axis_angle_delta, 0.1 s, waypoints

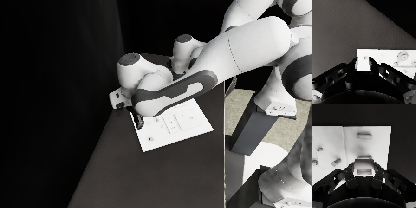R 508 -137 76, 0 0 -100, -82 -57 0, 55. L 621 207 186, -1 0 -100, 58 -81 -1, 32. Camera 407 676 890, 18 -63 -75, -96 -27 0

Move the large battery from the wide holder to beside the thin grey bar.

right position: 1.0 -2.9 -0.4; rotation: 0.74 -0.66 0.15 0.5; gripper: 1.5
left position: 0.0 0.0 0.0; rotation: -0.17 -0.29 -0.94 0.8; gripper: 3.2
